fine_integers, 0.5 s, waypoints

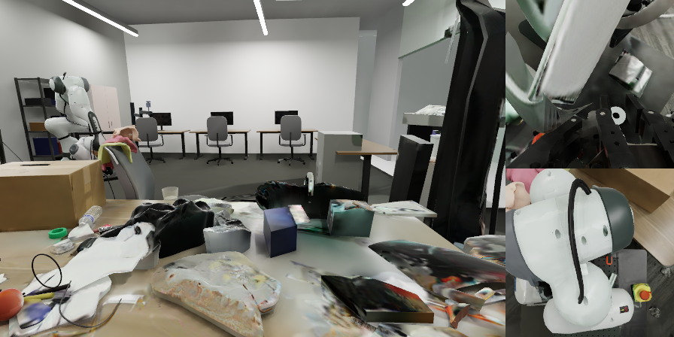R 161 207 75, -49 58 -65, 72 69 7, 17. Camera 2338 -58 540, -79 58 -22, 59 80 0
16138,20681,7540,-8816,-21616,-4920,1721

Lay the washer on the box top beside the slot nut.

26762,8325,20664,-9812,-21403,-5419,17
